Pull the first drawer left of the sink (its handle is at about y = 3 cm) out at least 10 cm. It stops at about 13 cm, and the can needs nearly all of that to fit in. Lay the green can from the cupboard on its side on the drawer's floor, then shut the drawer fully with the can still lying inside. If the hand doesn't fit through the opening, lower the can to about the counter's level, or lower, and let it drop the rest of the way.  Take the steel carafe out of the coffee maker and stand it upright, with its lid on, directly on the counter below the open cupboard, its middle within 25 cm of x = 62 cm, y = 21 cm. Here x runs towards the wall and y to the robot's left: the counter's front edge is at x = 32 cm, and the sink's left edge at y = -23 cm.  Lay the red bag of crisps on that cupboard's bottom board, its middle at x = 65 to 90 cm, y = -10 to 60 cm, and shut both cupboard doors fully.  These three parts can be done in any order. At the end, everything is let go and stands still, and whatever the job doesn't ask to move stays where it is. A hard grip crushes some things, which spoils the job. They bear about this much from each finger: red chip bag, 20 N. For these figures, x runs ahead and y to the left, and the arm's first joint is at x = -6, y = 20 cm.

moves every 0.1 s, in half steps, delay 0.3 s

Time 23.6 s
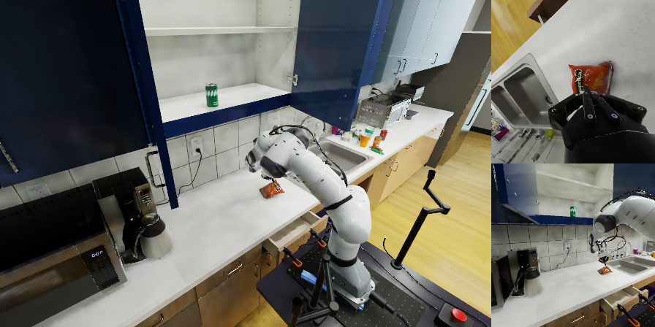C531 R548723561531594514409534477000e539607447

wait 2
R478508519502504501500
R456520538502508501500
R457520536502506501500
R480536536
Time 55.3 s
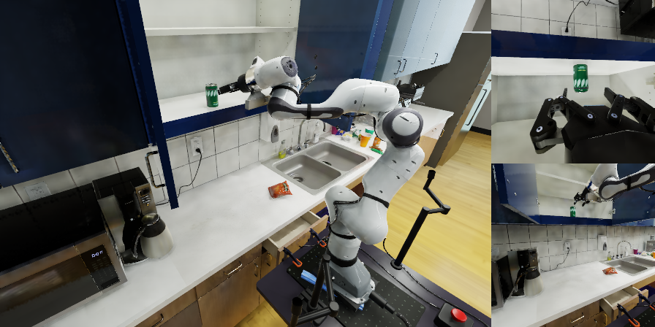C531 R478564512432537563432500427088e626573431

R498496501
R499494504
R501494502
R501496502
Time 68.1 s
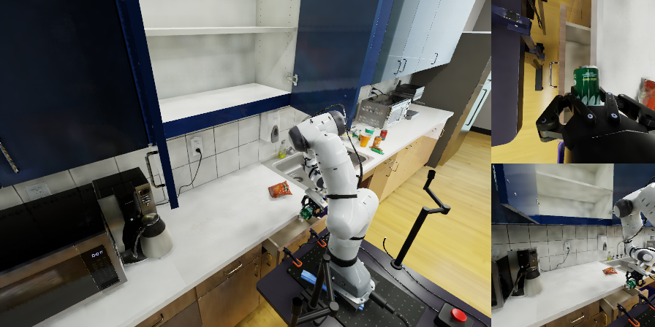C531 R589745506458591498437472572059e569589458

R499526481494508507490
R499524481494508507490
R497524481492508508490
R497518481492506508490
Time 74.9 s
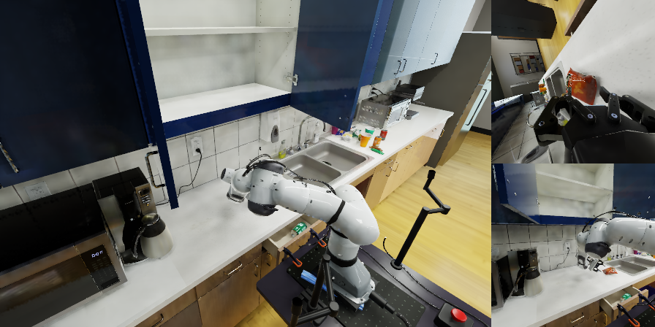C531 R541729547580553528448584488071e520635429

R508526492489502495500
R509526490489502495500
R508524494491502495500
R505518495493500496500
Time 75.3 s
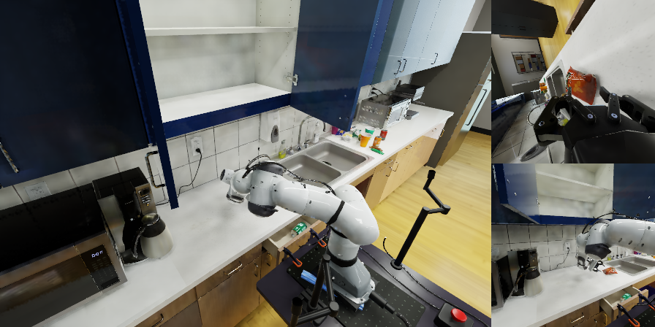C531 R540729548581552528449585488071e520637430

R502510499
R499504498
hold
R499498498
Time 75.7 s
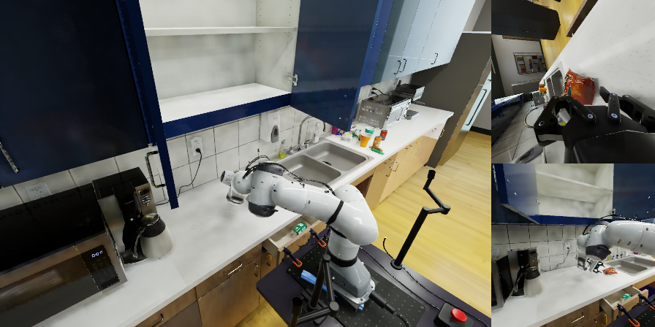C531 R541732547582551525451586485071e521639431

hold
hold
hold
hold
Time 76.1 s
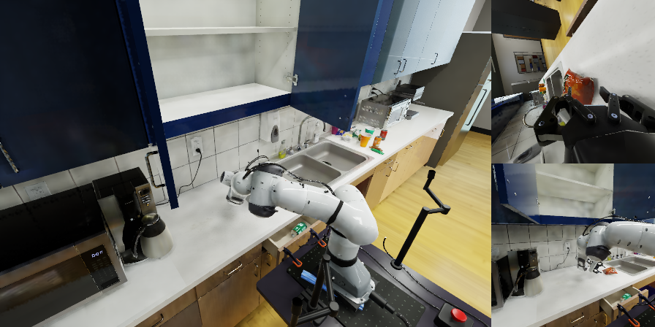C531 R541733547582551525452586484071e521639432

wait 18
R507518504501486502500
R514536508498470506500
R523544508498458506500
R530542504497452503500
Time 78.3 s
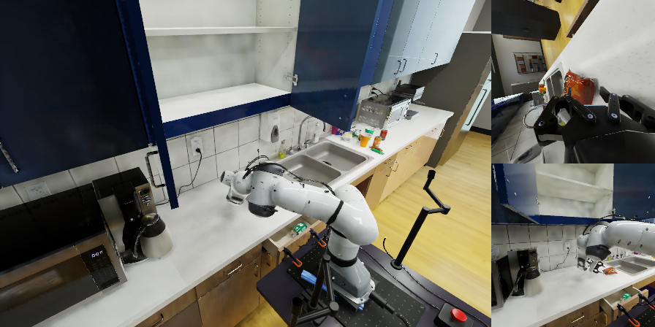C531 R541733547582551526451586484071e520639431

R535526499498466501500
R538510498496480499500
R537500502496492499500
R540500507
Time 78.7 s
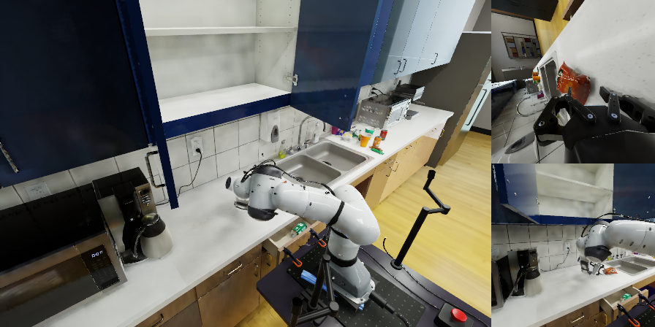C531 R544739550574554541452584475070e519638426

R540500511
R537500515
R533500515
R531500515
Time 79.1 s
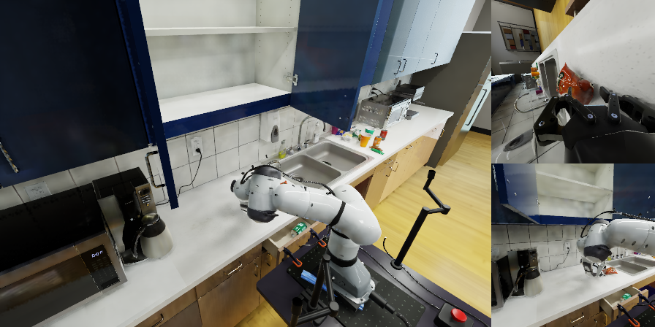C531 R549740549572554545454584472070e519638424

R521498514
R515498513
R511490513
R508482515
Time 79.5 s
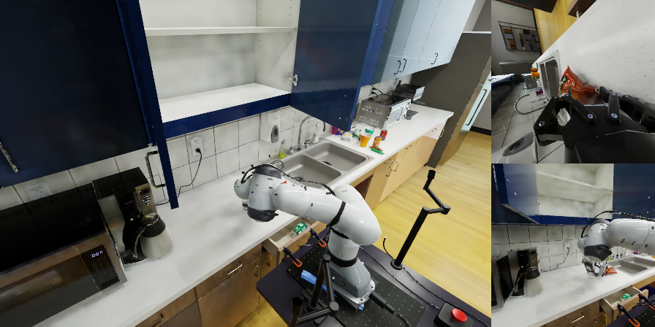C531 R553740549572554545454584472070e519637424

R510470517
R511460520
R518452524
R523448523
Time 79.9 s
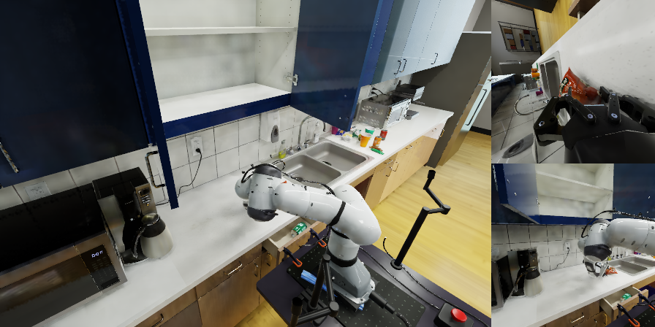C531 R555740549572554544454584472070e519637424

R528446526
R529446529
R529446531
R528448535e514458523
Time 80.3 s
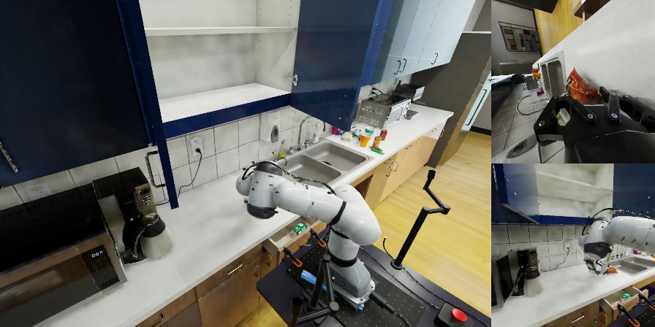C531 R558735551572554544454584472070e519634425

R522456531e514464525
R517466530
R508474523
R503480519
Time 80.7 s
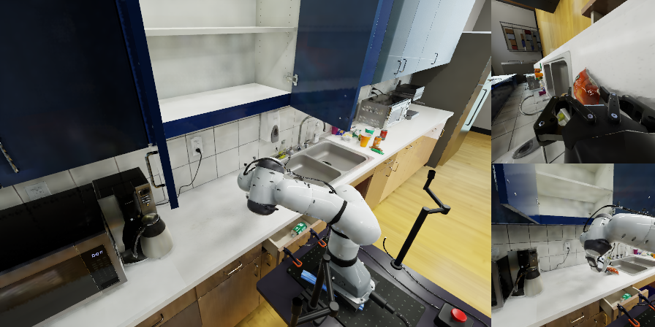C531 R562728554572553544455585472070e520630426

R478492513498500499500
R456500509495504496500
R436502513491508493500
R430500520490512493500
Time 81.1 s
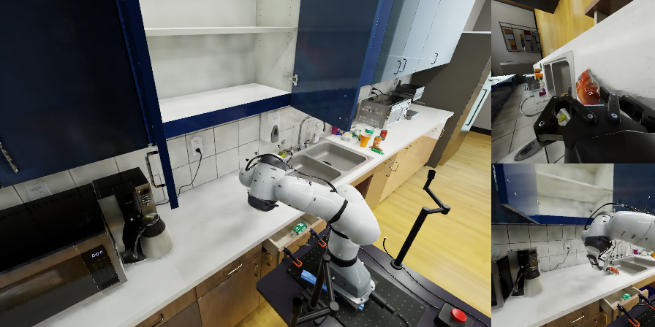C531 R564726555572554544454584471070e521628427

R433498531491514493500
R451498536493512494500
R466500540494512492500
R479504540494512492500
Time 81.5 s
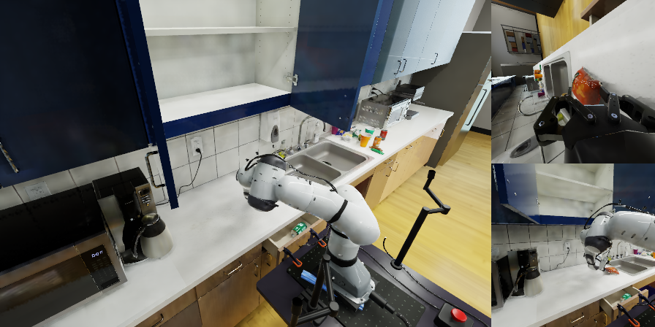C531 R556727554574554540455584470070e521628428

R483508539494510492500
R484510535494508492500
R483510533496508493500
R482510528496508493500
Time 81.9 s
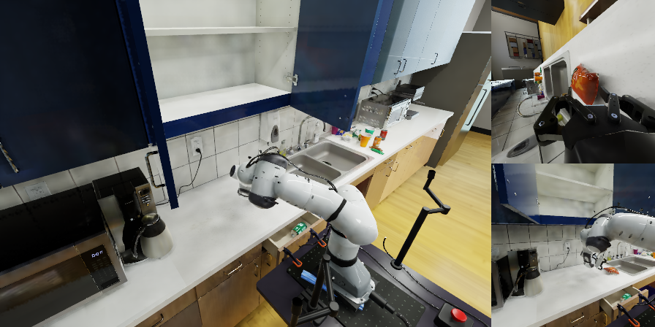C531 R551726557577554534454584470070e523629433

R480512526495508495500
R483514522495506495500
R489514518495504496500
R494514513497504497500
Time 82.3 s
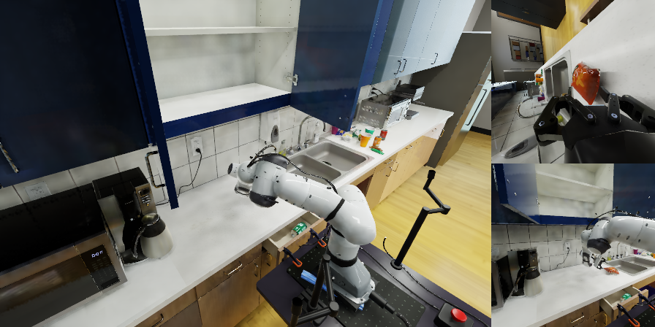C531 R549725560579553531455584470070e524632438

R497514510
R496514505
R496514505
R496512507
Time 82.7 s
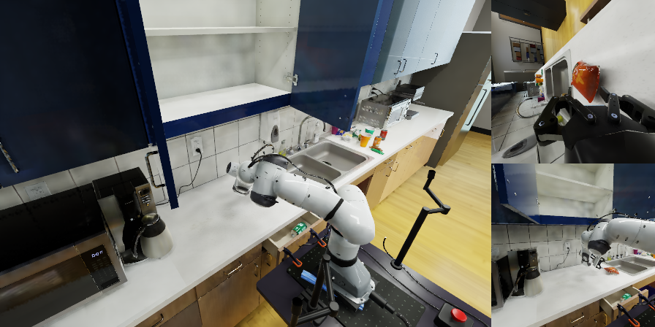C531 R548725561580553529455584470070e525634440

R496508507
R496502505
hold
R498496499
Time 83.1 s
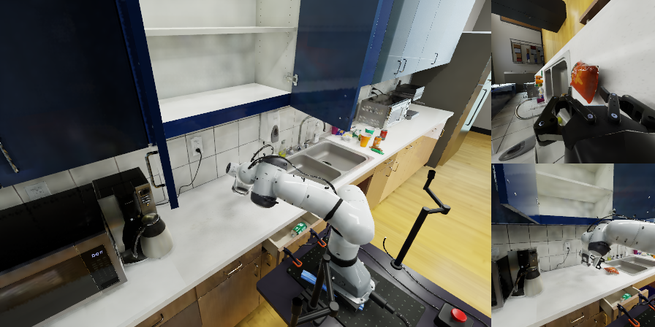C531 R547727562581552528456584470070e525636441

R501496498
R501496498
R503496497
R503496497
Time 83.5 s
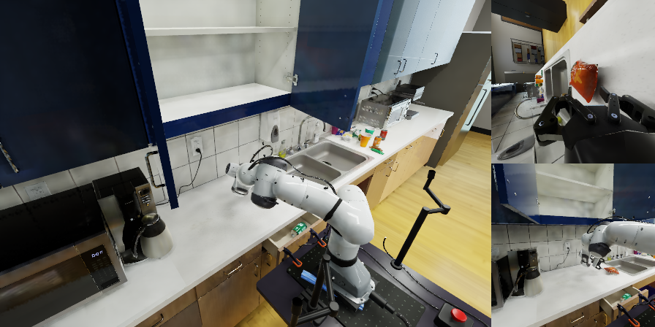C531 R547727562581552528456585470070e525638442

R503496497
R503496497
R503496497
R503496497
R501498496
R501498496
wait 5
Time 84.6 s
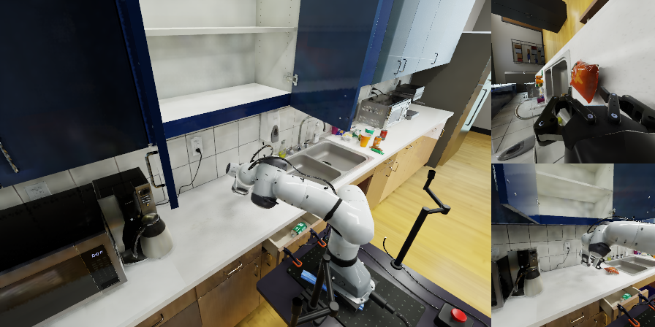C531 R547727562581552527456585470070e525637442

hold
hold
hold
R504514501506500493500
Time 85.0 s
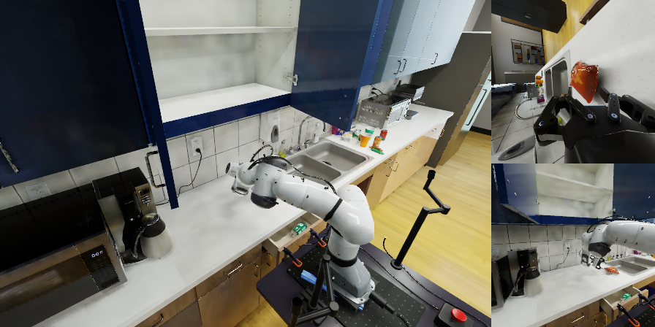C531 R547727562581552527456585470070e525637441

R507528498512502487500
R522538504515504483500
R537546510517504482500
R550546520514502485500
R554538530511500489500
R542526535510498493500
R538520535510498494500e513518528
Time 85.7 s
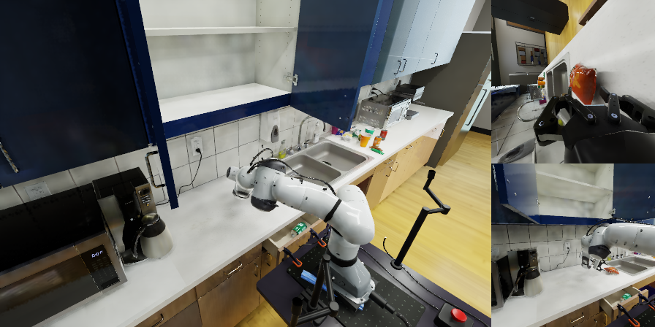C531 R551731560583548527459587473070e524641441

R533518532509498496500e513512527
R530518527507498498500
R519520520506498500500
R518518517506498500500
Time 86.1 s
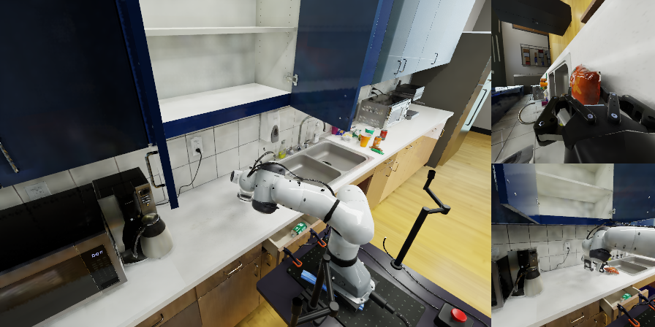C531 R558735563585545528462589475070e525645443

R516516517505498497500
R517514515505498497500
R514514516505498497500
R516512517505498497500
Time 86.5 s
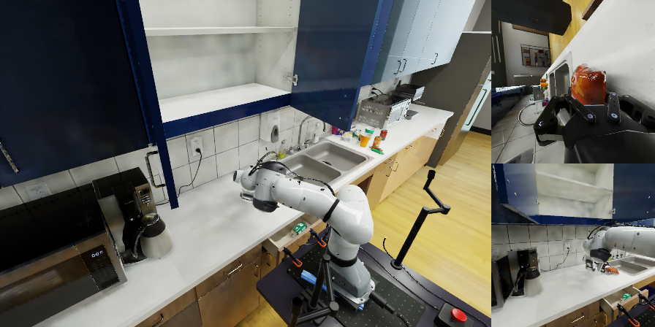C531 R561736564585545528461589476070e526645445

R518512517505498497500e511498520
R516512517505496497500e511496520
R511512513504498499491
R506510510504498501491
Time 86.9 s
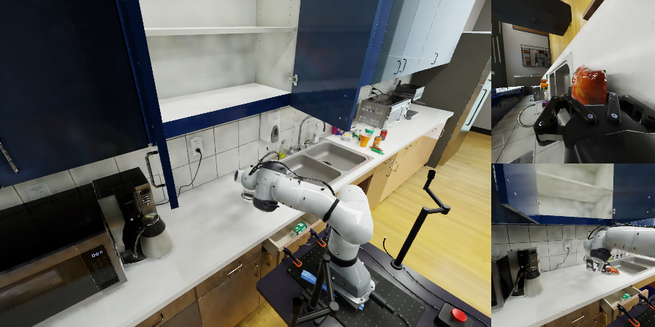C531 R563736565585544527461589476070e526645446

R500508508504498501493
R498506508
R496508505
R499506504
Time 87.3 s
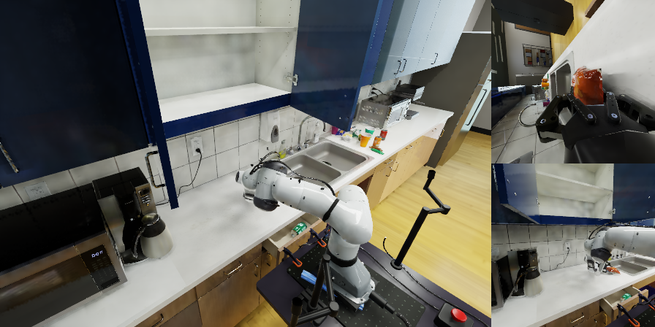C531 R565736566586543528463590476061e527645447

R501504504
R501502504
hold
hold
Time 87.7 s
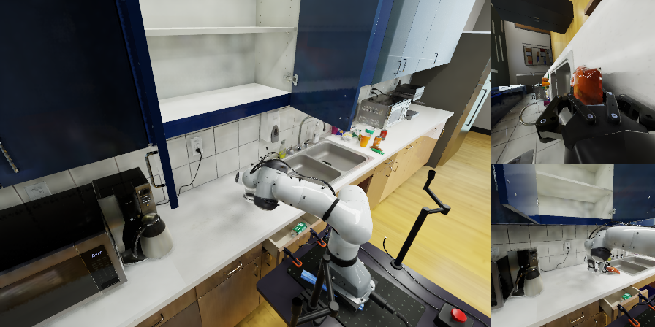C531 R565737567585543530463590477061e527645447

hold
hold
hold
hold
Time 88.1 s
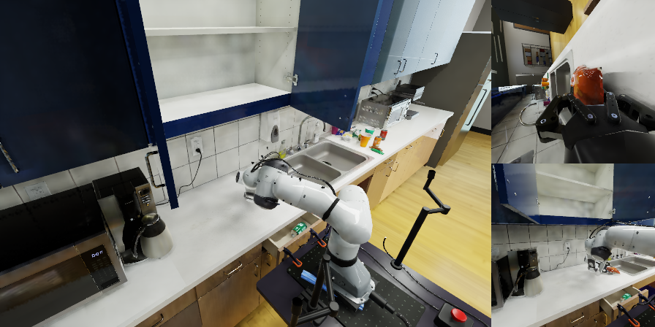C531 R565737567585543530462590477061e528644448

hold
R501494504500496500500
R502488507500492500500
R504484507500490500500
R509482505500488500500
R511484499500490500500
R510486494498494499500
R513492491
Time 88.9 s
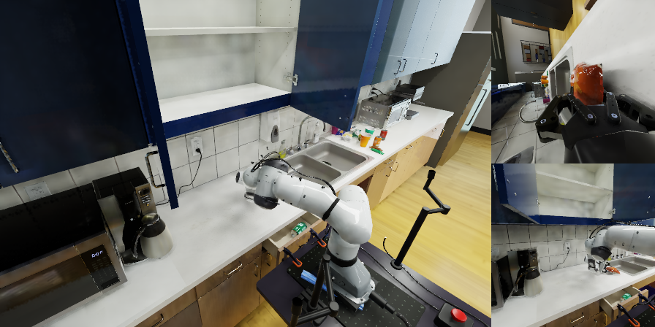C531 R564737569584544533462590476061e528644448

R515496492
R515498492
R515500492
R514502494
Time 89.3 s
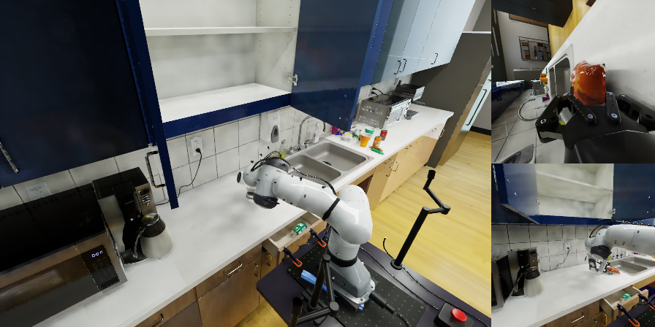C531 R565737569582545535462589475061e528642447

R512500493
R510500494
R507498496
R505498495
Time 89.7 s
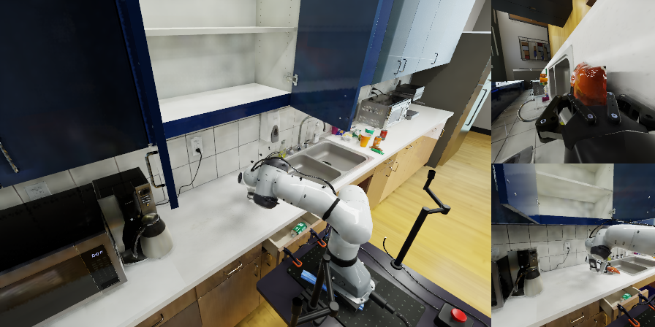C531 R566738569582545535462589475061e527642447

R505498495
R505498495
R505496495
R505496497
R502494501
R501494502
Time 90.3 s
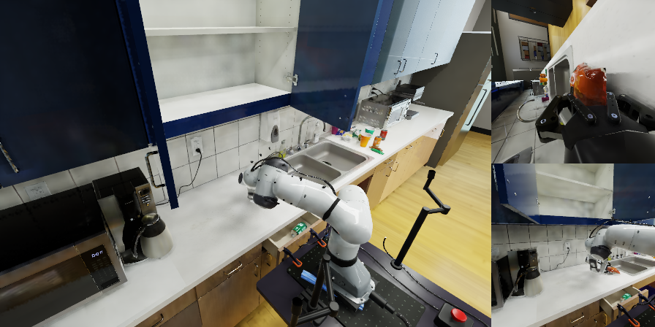C531 R567738568582545535462589475061e527642447

R501494504
R501498504
hold
hold
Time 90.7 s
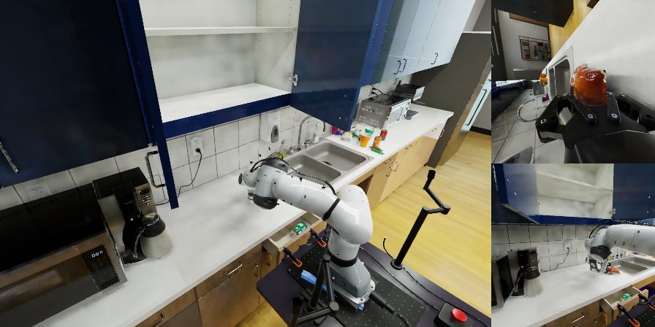C531 R567738568583544535463589474061e527642446

hold
hold
R500502500500500500489
R500502500500500500489
R500502500502500501491
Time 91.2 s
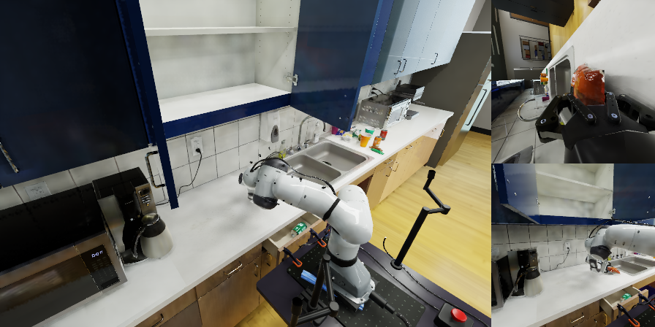C531 R567738568583544535463589474061e527642446

hold
hold
hold
hold
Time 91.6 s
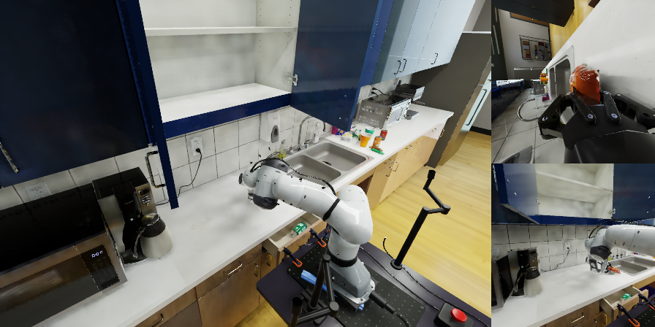C531 R567738568583544535464589474050e527643446

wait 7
R500500500500502500506
R500500500500500500506
hold
hold
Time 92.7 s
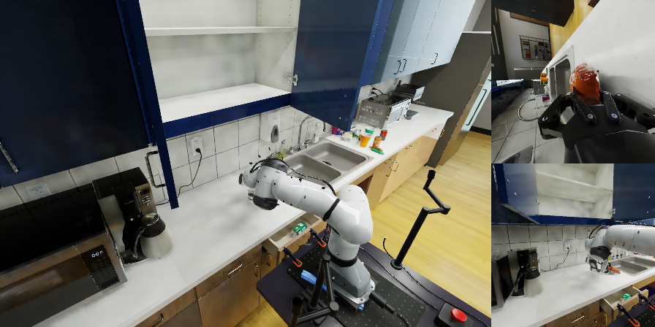C531 R567738568583544536464590474051e527643446

hold
hold
hold
hold
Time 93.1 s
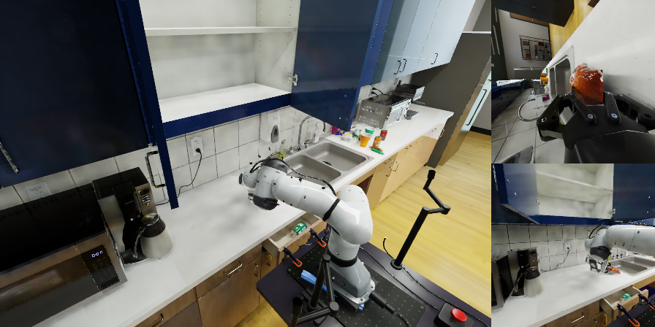C531 R567738568583544535464590474056e527643446

hold
hold
R500500500500500500493
R500500500500500500493
R500500500500500500495
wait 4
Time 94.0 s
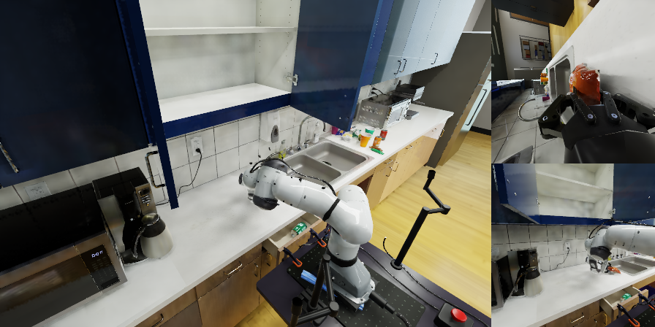C531 R567738568583544535463590474049e527643446

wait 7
R500500500500500500506
R500500500500500500506
hold
hold
hold
hold
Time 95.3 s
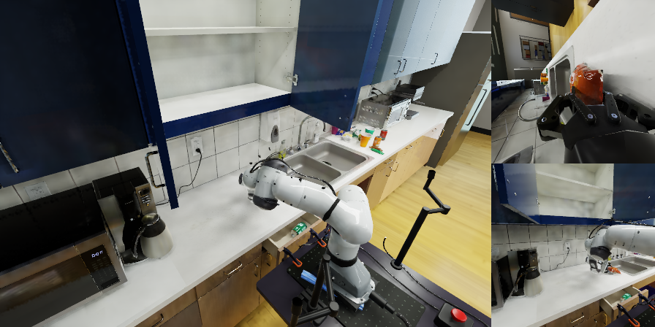C531 R567738568583544535463590475055e527643446

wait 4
R500500500500500500493
R500500500500500500493
R500500500500500500495
hold
hold
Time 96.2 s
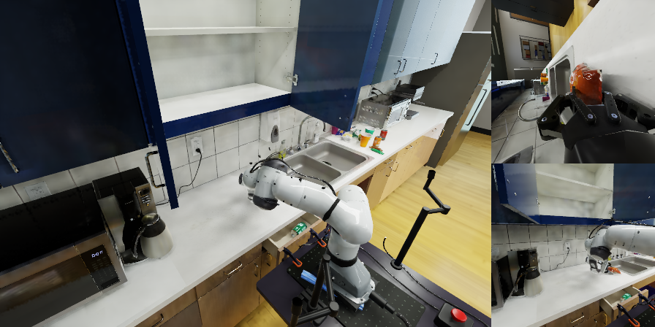C531 R567738568583544535463590475051e527643446

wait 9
R500500500500500500505
R500500500500500500505
hold
hold
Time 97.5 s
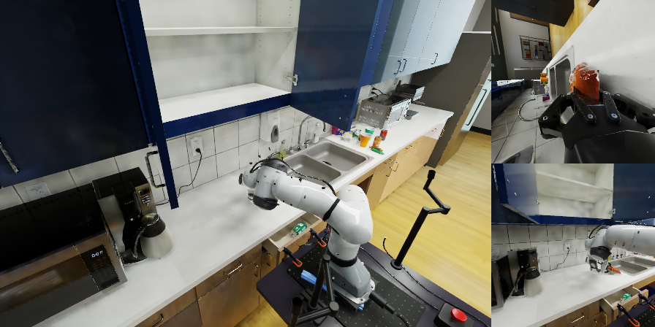C531 R567738568583544536464590475049e527643446

hold
hold
hold
hold
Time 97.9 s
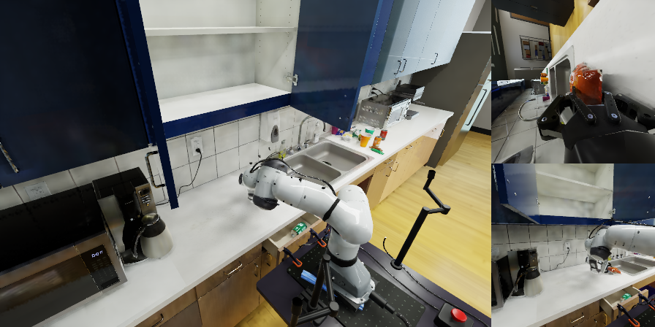C531 R567738568583544536464590475053e527643446

hold
hold
R500500500500500500493
R500500500500500500493
R500500500500500500495
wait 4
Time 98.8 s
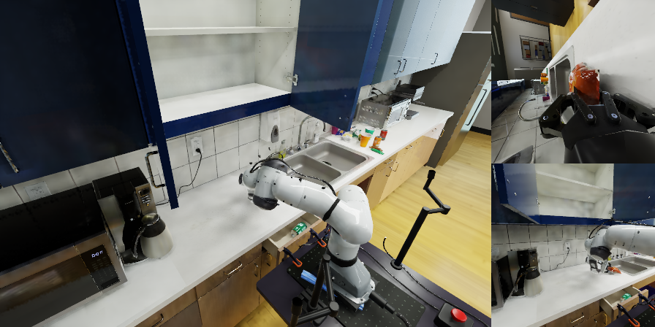C531 R567738568583544536464590475046e527643446

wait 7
R500500500500500500505
R500500500500500500505
hold
hold
hold
hold
hold
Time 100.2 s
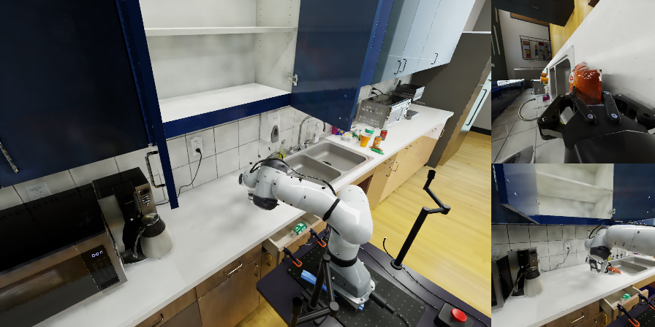C531 R567738568583544536464590475052e527643446

hold
hold
hold
R500500500500500500494
R500500500500500500494
R500500500500500500495
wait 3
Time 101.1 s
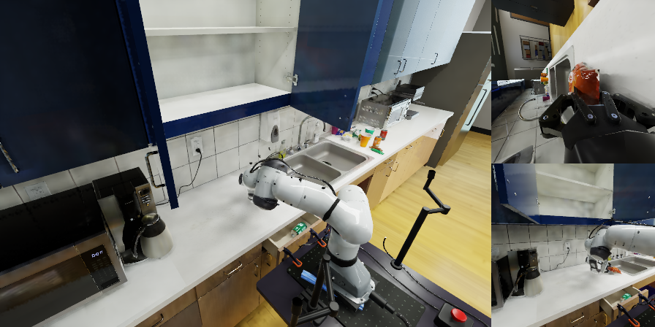C531 R567738568583544536464590475046e527643446

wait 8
R501494502501502498511
R504486507500502494511
R506480510500502492509
R507474512501502490500
R507478512501500490500
